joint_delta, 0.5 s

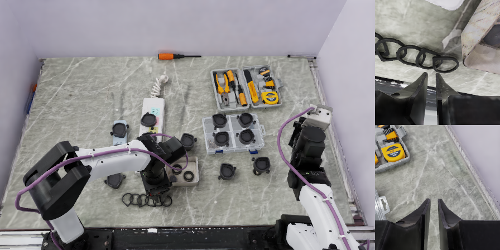R joints -5 51 21 11 18 1, 304 -380 164, 88 -37 -29, -37 -93 7, 11. L joints -53 99 59 -52 0 -72, 136 68 35, -1 2 -100, 33 -94 -2, 11. Camera -160 -4 976, 51 -2 -86, -1 -100 1

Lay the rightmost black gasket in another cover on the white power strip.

R500500500500500500499 L496520482538500496505
